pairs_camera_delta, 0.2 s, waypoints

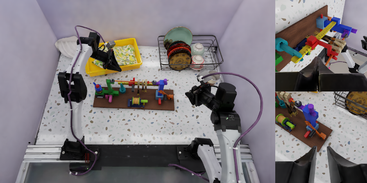R 243 2 817, -46 -50 73, 86 -45 24, 20. L -102 -127 972, 82 29 49, 57 -37 -74, 0. Camera 966, 1 -49 -87

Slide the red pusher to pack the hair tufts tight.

R: position x=+9 y=+14 z=-9 rotation rx=+3.4 ry=-6.2 rz=-2.0 grip=-1 | L: position x=+29 y=+22 z=-4 rotation rx=-2.2 ry=+8.7 rz=+3.2
